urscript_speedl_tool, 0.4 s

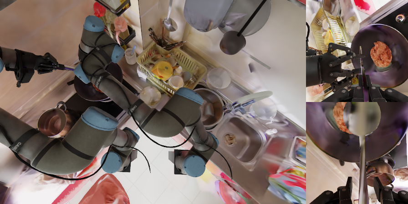R -392 732 404, -48 84 -23, 42 -1 -91, 42. L -454 642 374, 55 80 25, -73 60 -33, 6. Camera 1095, 0 96 29, 100 0 0

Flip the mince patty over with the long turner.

speedl(in_tool([0.001, -0.001, -0.030, 0.00, 0.00, 0.00]), a=5) # right
rq_move(133) # right
speedl(in_tool([0.000, 0.000, 0.000, 0.00, 0.00, 0.00]), a=5) # left
rq_move(255) # left
